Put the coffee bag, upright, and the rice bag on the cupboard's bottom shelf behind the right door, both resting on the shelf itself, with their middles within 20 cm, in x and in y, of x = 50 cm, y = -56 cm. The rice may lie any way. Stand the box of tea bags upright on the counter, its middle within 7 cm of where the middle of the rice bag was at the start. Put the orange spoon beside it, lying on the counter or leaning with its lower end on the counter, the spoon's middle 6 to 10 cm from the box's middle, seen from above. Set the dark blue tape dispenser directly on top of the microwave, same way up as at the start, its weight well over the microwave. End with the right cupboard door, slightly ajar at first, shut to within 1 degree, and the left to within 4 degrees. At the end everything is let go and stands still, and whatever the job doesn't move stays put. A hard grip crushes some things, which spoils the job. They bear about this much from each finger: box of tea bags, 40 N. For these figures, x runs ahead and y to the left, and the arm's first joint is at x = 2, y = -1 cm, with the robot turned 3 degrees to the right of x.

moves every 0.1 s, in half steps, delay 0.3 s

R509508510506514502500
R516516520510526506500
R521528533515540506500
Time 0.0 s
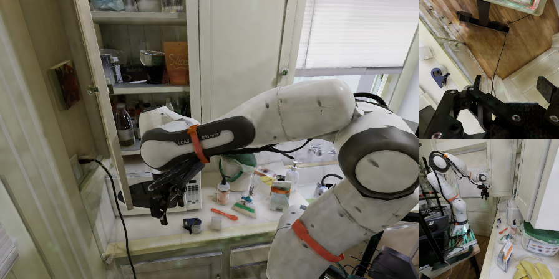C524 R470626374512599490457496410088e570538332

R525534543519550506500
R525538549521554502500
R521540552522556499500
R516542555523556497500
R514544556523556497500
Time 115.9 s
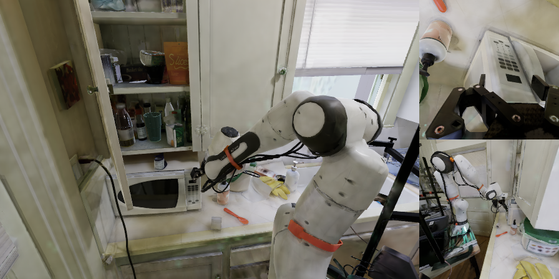C524 R485646458467587538413488451080e569538355

R440342560536538498500
R443336563540540497500
R444332566543540496500
R465372557534530497500
R466374555534528497500
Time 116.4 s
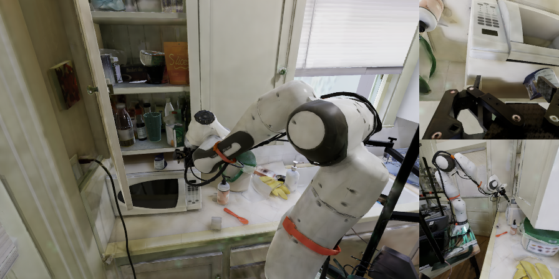C524 R470623463476580555405494469088e561536348

R467374558534530497500
R478394552529524497500
R488416543522516499500
R502442536516508498500
R514454534512506496500
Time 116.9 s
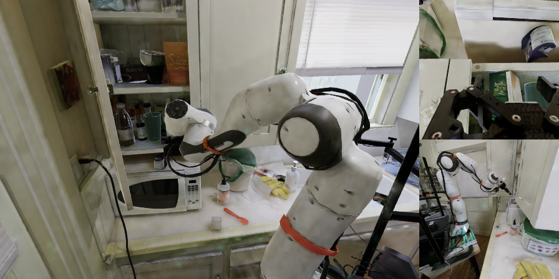C524 R460604467489569571401498486088e556536347

R515456530510504496500
R515456526510502498500
R511462520510502498500
R506476511507500499500
R504488502
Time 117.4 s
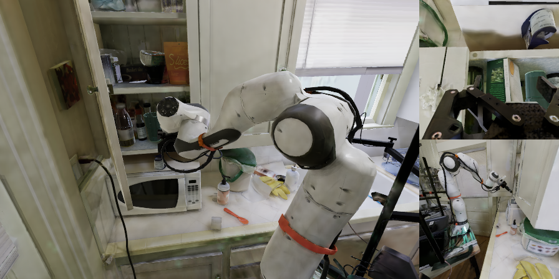C524 R458599470492566575400499490088e553536348

R502496496
R502500496
R502500496
R503500497
R503500497
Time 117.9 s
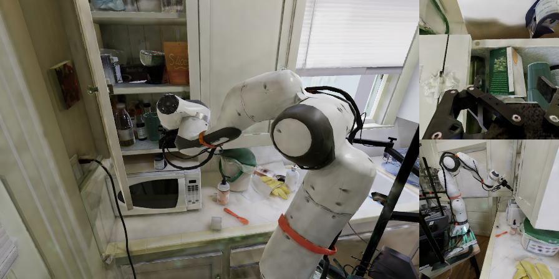C524 R459595473493563577400500491088e553536347

R503500497
R503500497
R503502497
R503502497
R503502497
R503504497
R503504497
R501502498
R501502498
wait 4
R497504512
R495508522
R491516537
R484522548
R477524555
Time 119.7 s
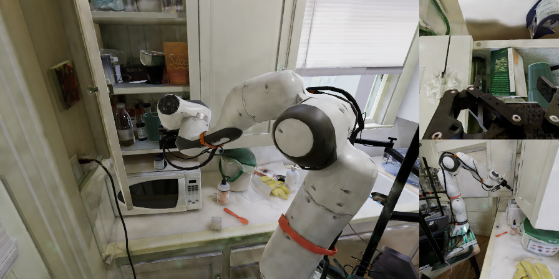C524 R460596473493563577400500491088e553536347

R474520552
R472514551504498502500
R472510547
R473508543
R477506540
